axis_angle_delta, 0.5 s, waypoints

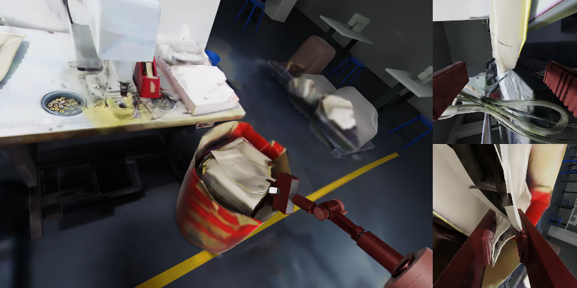R 504 -760 -167, 72 -17 -67, 66 -15 74, 18. L 821 410 65, 97 -11 -21, -21 3 -98, 77. Base. Head -35 55. Camera 322 -25 572, 44 -55 -71, -42 -83 37

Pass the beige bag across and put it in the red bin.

right position: 0.7 -0.1 -4.1; rotation: 0.83 -0.36 -0.43 0.8; gripper: 0.0
left position: 0.0 0.0 0.0; rotation: 0.99 -0.04 -0.15 0.1; gripper: 7.8
base: 0.0 0.0 0.0
head: 0.1 -0.1
